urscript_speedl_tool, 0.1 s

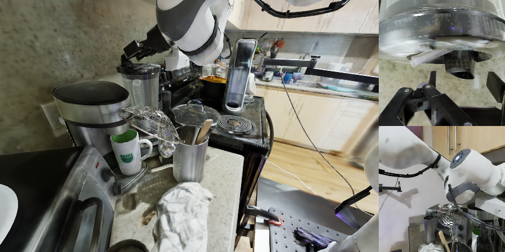R -200 69 569, -83 46 32, -37 -3 -93, 68. Camera 450, 3 51 86, 100 -5 0

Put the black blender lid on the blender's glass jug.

speedl(in_tool([0.005, -0.003, -0.051, 0.02, 0.01, -0.02]), a=5)
rq_move(57)
